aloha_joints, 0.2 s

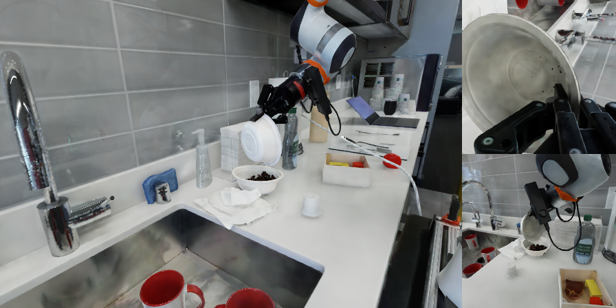R joints -37 7 4 -130 61 105 -49, 498 -79 218, 32 80 -50, 17 47 86, 8. Camera 108 462 338, 64 -71 -31, -75 -66 -4
[-0.640, 0.126, 0.061, -2.276, 1.062, 1.833, -0.851, 0.09]

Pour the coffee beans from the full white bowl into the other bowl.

[-0.602, -0.072, 0.078, -2.358, 0.739, 2.004, -0.642, 0.09]
